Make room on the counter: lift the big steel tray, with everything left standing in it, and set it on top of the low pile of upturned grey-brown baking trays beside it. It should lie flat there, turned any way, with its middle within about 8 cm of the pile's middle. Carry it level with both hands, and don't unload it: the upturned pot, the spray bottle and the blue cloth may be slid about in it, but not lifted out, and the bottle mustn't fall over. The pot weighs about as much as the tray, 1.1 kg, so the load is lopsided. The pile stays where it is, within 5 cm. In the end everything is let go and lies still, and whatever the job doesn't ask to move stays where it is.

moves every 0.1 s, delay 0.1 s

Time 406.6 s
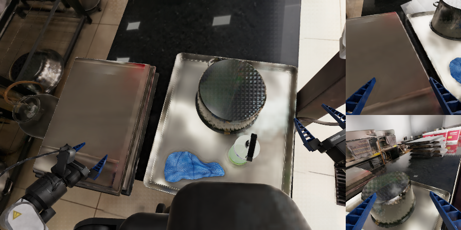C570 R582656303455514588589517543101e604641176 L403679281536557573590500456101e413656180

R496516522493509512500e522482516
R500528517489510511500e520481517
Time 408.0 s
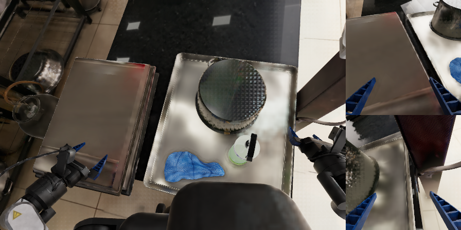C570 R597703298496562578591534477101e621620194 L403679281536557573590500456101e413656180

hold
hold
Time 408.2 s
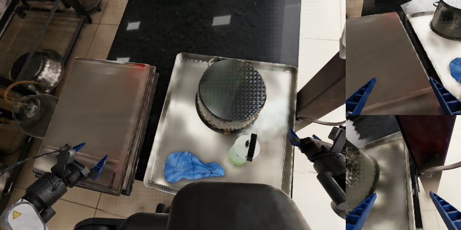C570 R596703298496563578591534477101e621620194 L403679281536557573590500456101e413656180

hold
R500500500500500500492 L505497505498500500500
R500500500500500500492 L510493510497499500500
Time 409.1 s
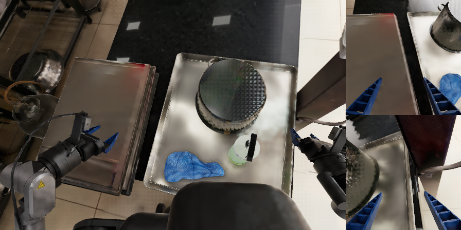C570 R596703298496563578591534477078e621620194 L421669299531571563593491465075e391643198

R500500500500500500488 L549489546493499500479e474449580
R500500500500500500491 L545499546493498501485
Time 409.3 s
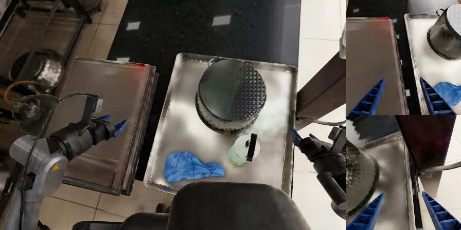C570 R596703298496563578591534477070e621620194 L431666309531574559594487467061e384635214

R500500500500500500487 L544511546495498499488
R500500500500500500492 L543519547498497498495
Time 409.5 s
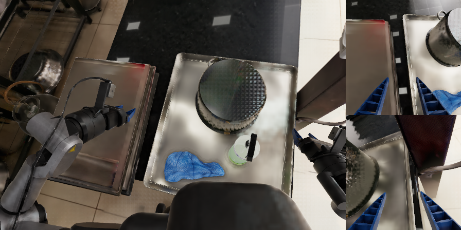C570 R596703298496563578591534477062e621620194 L439667319530577556594486470050e383629229

R500500500500500500488 L542530542500497496494
R500500500500500500492 L541535540502498496500
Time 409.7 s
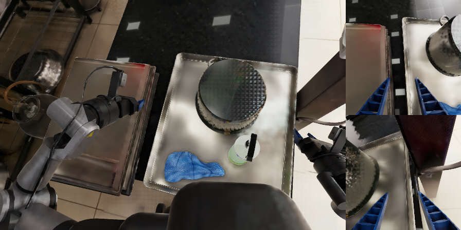C570 R596703298496563578591534477055e621620194 L446672328529577557595484473046e387632240

R500500500500500500488 L537543537503497495494
R500500500500500500492 L535545535504497495500
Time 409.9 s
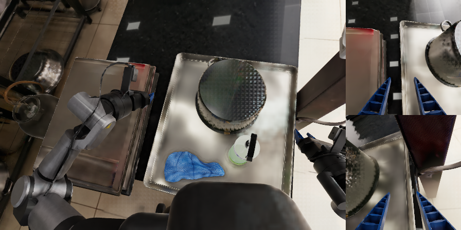C570 R596703298496563578591534477048e621620194 L454679337530575559595482475042e393639247

R500500500500500500488 L530545530503497495495
R500500500500500500492 L527542527504498496500
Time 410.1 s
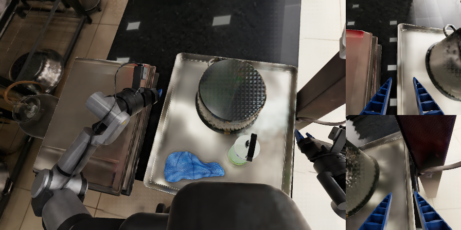C570 R596703298496563578591534477040e621620194 L460688344531572563595479477039e400646249

R500500500500500500495 L521535522503498497500
L518529516502499497500
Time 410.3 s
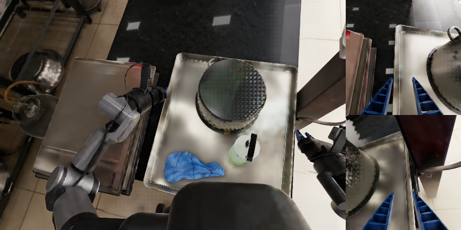C570 R596703298496563578591534477035e621620194 L464696350532569565595477478037e406651251

L512518513502499498500
L508513508
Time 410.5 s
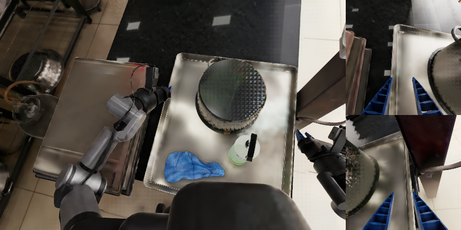C570 R596703298496563578591534477034e621620194 L467702353532567567595476478037e410654252

L504505504
L502501501
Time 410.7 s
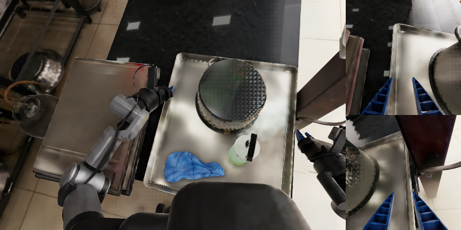C570 R596703298496563578591534477034e621620194 L468704354532567567595476478037e412655253

hold
hold
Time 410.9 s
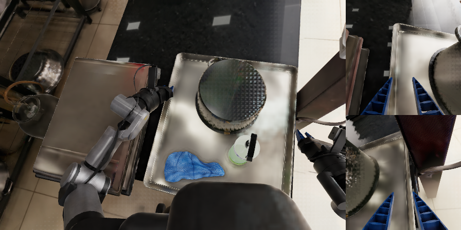C570 R596703298496563578591534477034e621620194 L468704355532567567595476478037e412655253

R500505501 L500505501
R499510501 L498510502
R498519501 L495520502
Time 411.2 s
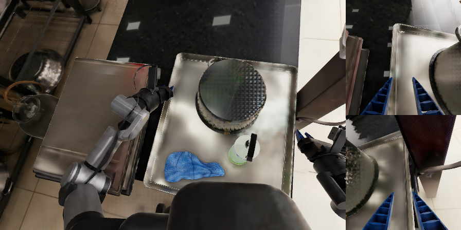C570 R597704298496563578592533477034e621621194 L468705355532567567595476478037e412655253

R497526502 L493528502
R497529502 L494533500
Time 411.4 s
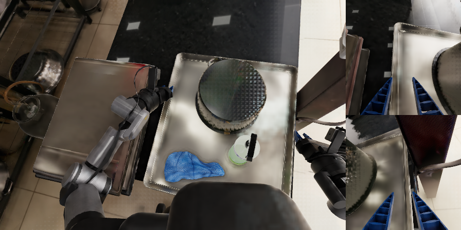C570 R596709298496563578592533478034e620625194 L467708356533566568595476478037e413656253

R497527503 L496532500
R497523503 L500527499500500499495
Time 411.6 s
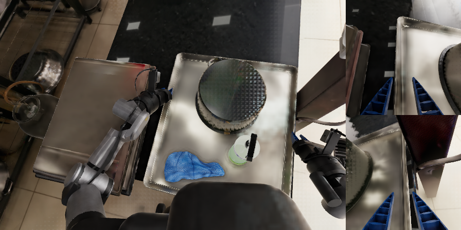C570 R596715298496563578592533478034e618631194 L466715357532566567595476478037e414657252

R497520502 L501524498500500500495
R497516502 L502519497
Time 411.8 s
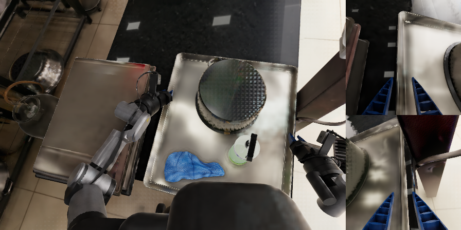C570 R596719299496563578592533478034e616635194 L466720357533566568594476478034e416658252

R497513501 L502516497
R498508501 L501511498
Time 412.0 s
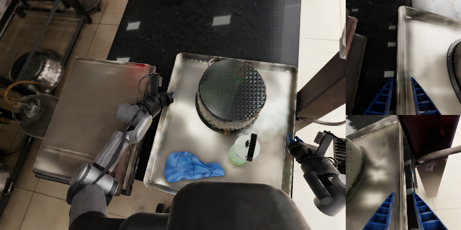C570 R595722299496563578591533477034e615638194 L466723356533566568595476478033e417659252

R498506501 L501508498
R499503501500500500466 L500504499499500500468
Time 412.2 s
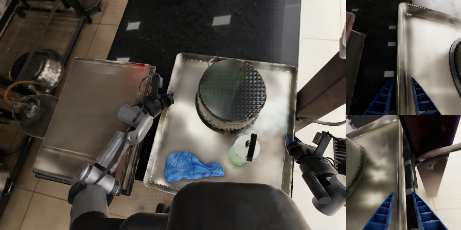C570 R595724299496563578591533477034e614639194 L467725356533566568595476478032e418659252

R499501500500500501466 L501503499499500500468
R499500500500500501480 L501501499500500499482
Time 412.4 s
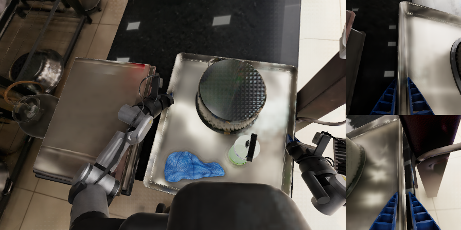C570 R595724299496563578592534478017e614640194 L466725356532566567595476478018e418659252

R501501500500501500487 L502501499500500499484
R501501500500501500487 L502501499500500500484
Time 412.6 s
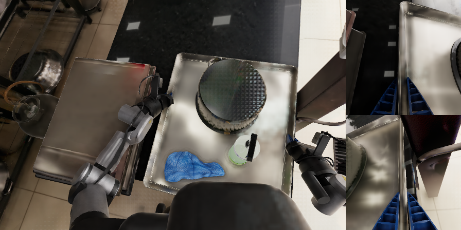C570 R594724299495562578591534478014e614640194 L466725356533566568595476478017e418659252

R501501500500501500487 L502501499500500500484
L502501499
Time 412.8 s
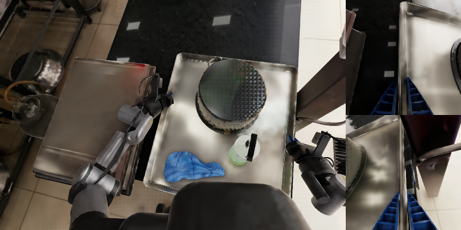C570 R594724299496562578591534478014e614640194 L466725356532566568595476478017e418659252

L502501499
L502501498
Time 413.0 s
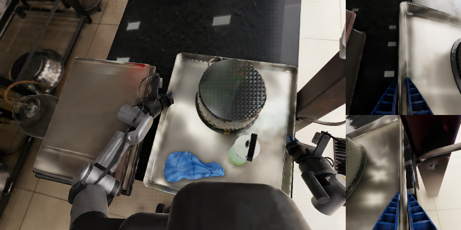C570 R594724299496562578591534478014e614640194 L466725356532566568595476478017e418660252

L502501498
L502501499
L502501499
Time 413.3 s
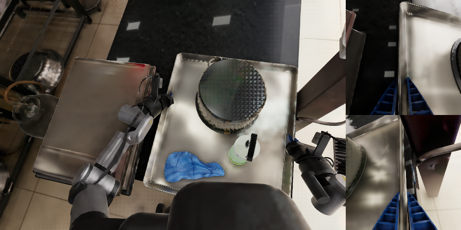C570 R594724299496562578591534478014e614640194 L466725356532566568595476478017e418660252

L502501499
L502501499
R501499499 L502500499
R501498500 L502498499
R501495500 L501496499
R501493500 L501493499
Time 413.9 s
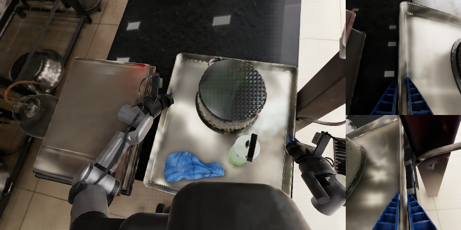C570 R595724299496563578591534477014e614639194 L466725356532566567595476478017e418660252

R500488501 L501488500
R500484504 L501484502
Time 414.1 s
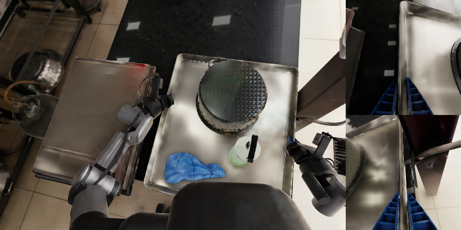C570 R595724298496564577591534476014e614638194 L467725355532567567595476478017e418660251

R500481506 L501481504
R500480507 L501478506
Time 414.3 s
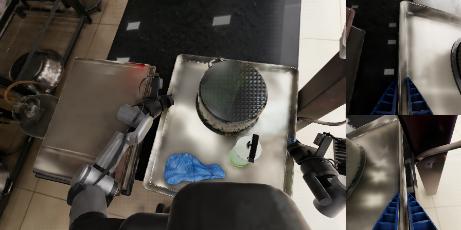C570 R595722297496564577591534476014e615636194 L467724354532568566595476479017e417659251

R499484506 L501481506
R499487506 L501484506
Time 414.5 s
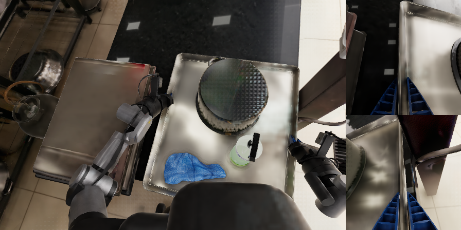C570 R595719297496564577591534476014e616634194 L467721354532568566595476479017e416659251

R499491505 L501488506
R500492506 L502489506
